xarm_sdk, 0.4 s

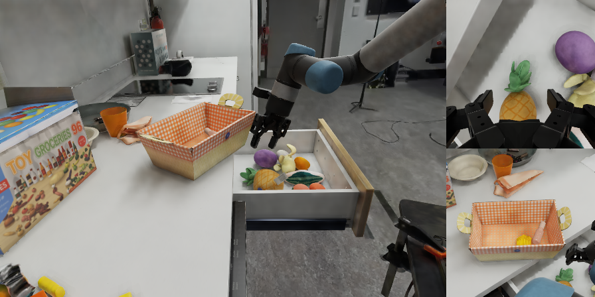R 587 -317 161, 29 22 -93, -48 -81 -34, 72. Camera 379 456 557, 36 -81 -45, -92 -39 -4
arm.set_servo_cartesian([587.0, -316.9, 160.7, -159.8, -7.3, -33.5])
arm.set_gripper_position(718)

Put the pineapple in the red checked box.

arm.set_servo_cartesian([601.7, -306.3, 118.5, -159.8, -5.6, -32.4])
arm.set_gripper_position(717)
